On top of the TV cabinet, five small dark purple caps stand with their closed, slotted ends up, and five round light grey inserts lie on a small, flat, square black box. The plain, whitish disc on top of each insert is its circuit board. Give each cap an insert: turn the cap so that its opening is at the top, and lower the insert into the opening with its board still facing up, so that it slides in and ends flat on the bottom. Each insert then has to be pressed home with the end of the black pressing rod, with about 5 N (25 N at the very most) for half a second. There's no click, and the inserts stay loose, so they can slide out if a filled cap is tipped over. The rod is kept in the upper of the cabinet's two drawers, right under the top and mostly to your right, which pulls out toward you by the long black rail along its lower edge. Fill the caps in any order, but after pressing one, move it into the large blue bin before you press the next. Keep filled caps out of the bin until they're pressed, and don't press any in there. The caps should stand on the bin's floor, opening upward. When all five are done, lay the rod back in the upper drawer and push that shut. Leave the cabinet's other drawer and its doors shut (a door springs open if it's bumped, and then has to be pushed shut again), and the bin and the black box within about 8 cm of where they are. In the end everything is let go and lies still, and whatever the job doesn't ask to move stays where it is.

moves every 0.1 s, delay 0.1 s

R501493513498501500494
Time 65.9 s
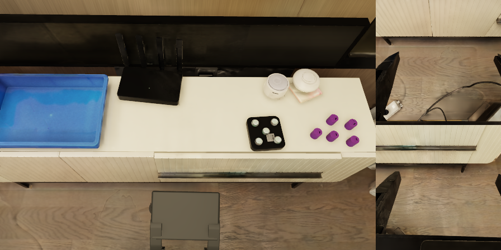C564 R584677247503547588600499497101 L416678248499550587600499501101

R502487526496502500494
R502488530494502500488
R503496532492502501488
R505499535492502501488
R503500536492501502488
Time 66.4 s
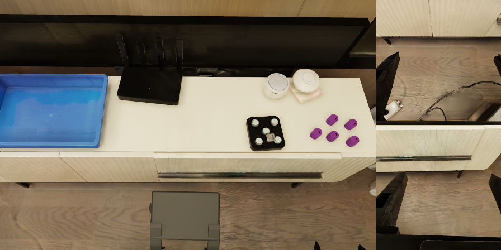C564 R585670259506548587600497494085 L416678248499550587600499501101

R505506536492502501488
R513510537493505500488
R509513537493503501488
R512518535493504501488
R510521535493503502488
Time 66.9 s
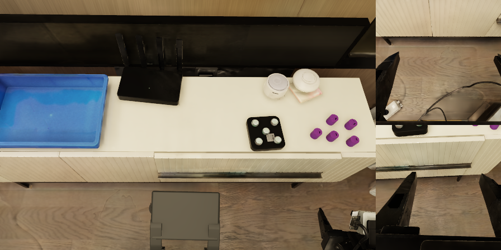C564 R588669276508553584600498492063 L416678248499550587600499501101

R511523533493503502488
R513523533493502501488
R514523533493502501490
R515523532494502501495
R516521532494501501500
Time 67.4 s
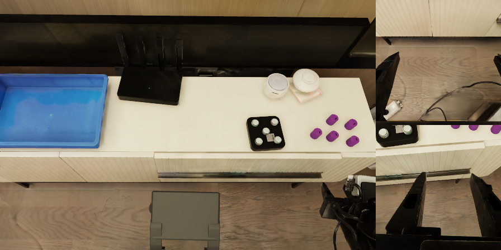C564 R593676293510559580599499489044 L416678248499550587600499501101

R519520532493500501500
R520517532493500501500
R521517532493500501500
R520517532494500501500
R521517532494500501500
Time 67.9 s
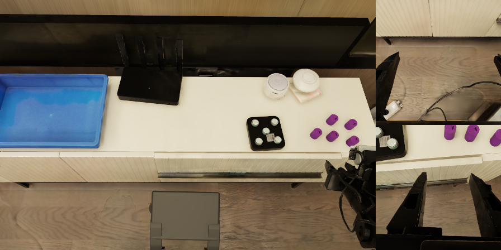C564 R601680309508564576599500490043 L416678248499550587600499501101

R520518531494500501500
R520518532494500501500
R519518531494499501500
R520518531494499501500
R520518531494500501500
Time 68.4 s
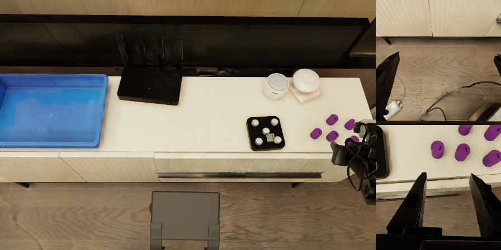C564 R610684324506569572600499492043 L416678248499550587600499501101

R520518532494500501500
R518519529494499501500
R516520525495499501500
R513519519495500501500
R510517515496500501500
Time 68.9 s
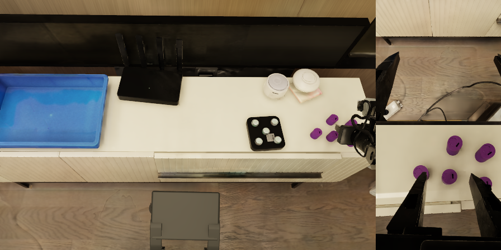C564 R618689338505573568600499493043 L416678248499550587600499501101

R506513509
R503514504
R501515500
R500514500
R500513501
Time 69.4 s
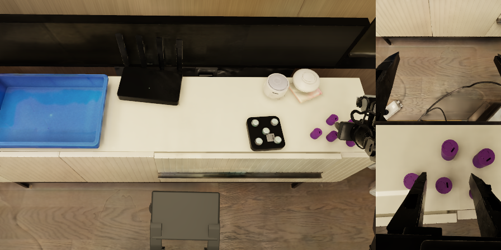C564 R621693342505575566600500493043 L416678248499550587600499501101

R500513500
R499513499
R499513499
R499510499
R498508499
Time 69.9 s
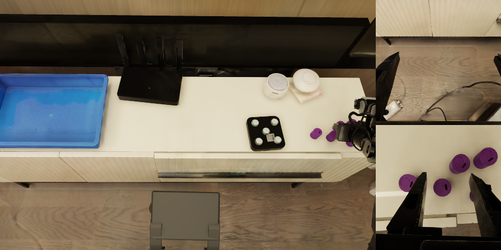C564 R621697343505575566600500493043 L416678248499550587600499501101

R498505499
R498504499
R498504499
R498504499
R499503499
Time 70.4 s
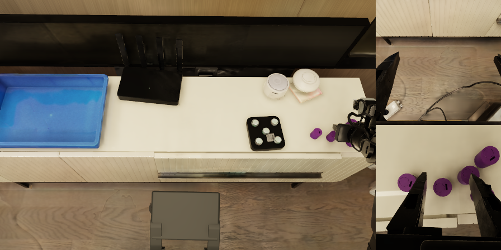C564 R621698343505575566600500493043 L416678248499550587600499501101

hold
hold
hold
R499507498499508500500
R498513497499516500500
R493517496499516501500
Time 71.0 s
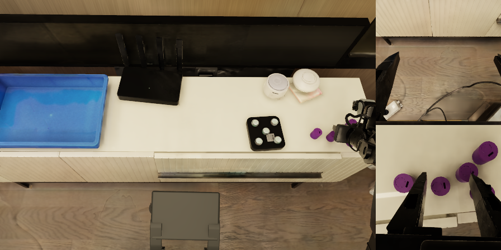C564 R622700342511575565599499485043 L416678248499550587600499501101

R492515497500513501500
R495511498500508500500
R496509499500503500500
R498508500
R500509499
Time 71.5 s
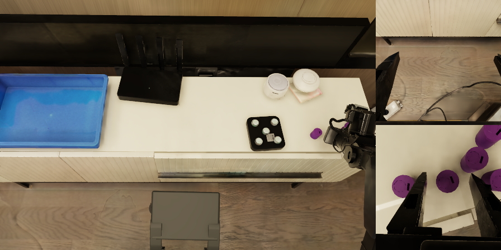C564 R620705341521575562595499469043 L416678248499550587600499501101

R500508499
R500507499
R500507500
R500507500
R500505500500501501494
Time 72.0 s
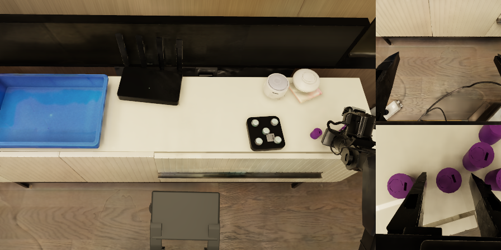C564 R620709341521575562595499469043 L416678248499550587600499501101

R500502500500501501494
R500500500500501500488
R500499500500500500488
R500499501500500500488
R500499501500500500488
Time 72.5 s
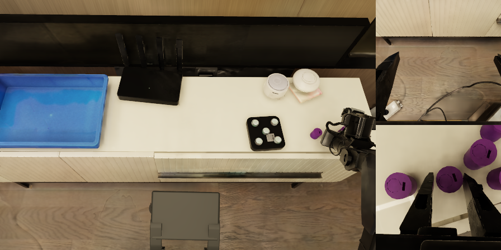C564 R620710341521576562595499468028 L416678248499550587600499501101

R500500500500500500488
R500500499500500500488
R501500500500500500494
R501499501500500500494
R500499500500500500494
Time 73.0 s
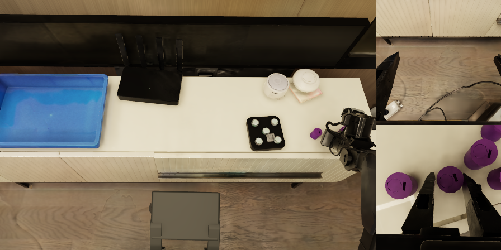C564 R619710341521576562595500468026 L416678248499550587600499501101

R500500500500500500504
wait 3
R499487500501502505500 L502493513499502500494
R498474500502503510500 L504487526497505500494
R498464500503504512500 L505484534496506499488
R501470503504503506500 L504491521497504499488
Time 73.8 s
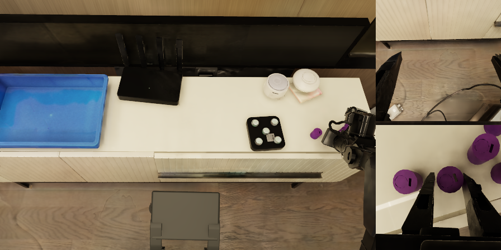C564 R618707340515578561593509466026 L417674254502551586600499498094

R493478503504502506500 L505494522497504500488
R483485500503503510500 L507494529497505500488
R479487499502503512500 L506494537497504501488
R485489500502501508500 L505497524498503500488
R482492500502501508500 L517501523497507498488
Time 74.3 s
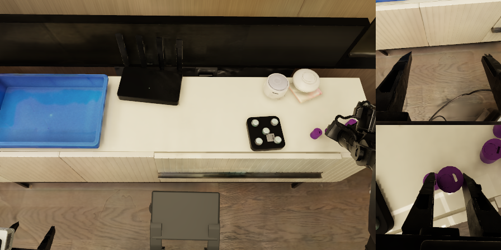C564 R613698341507576564589525461026 L418671267507555583600500492072

R475495499501503511500 L515502529498505500488
R468495499501503513500 L521505535497508499488
R478494501501501508500 L511504523498504500488
R479494500501501507500 L512507521498504500490
R475494500501502511500 L517508526498505501494
